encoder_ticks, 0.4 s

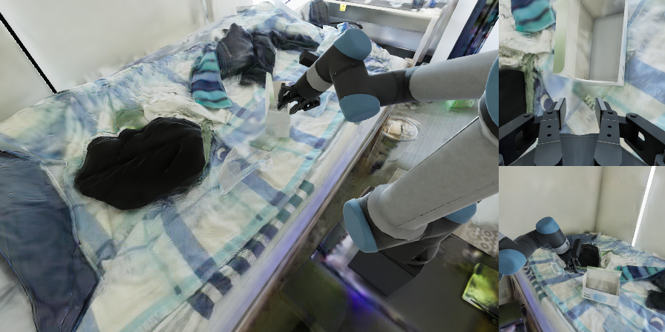R joints -212 -103 139 -154 -71 20, 471 -39 250, 54 5 -84, -61 -66 -43, 36. Camera 70 503 747, 48 -44 -76, -70 -71 -4
-362,882,3627,298,1242,2281,36

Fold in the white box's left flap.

-381,892,3615,323,1260,2228,36
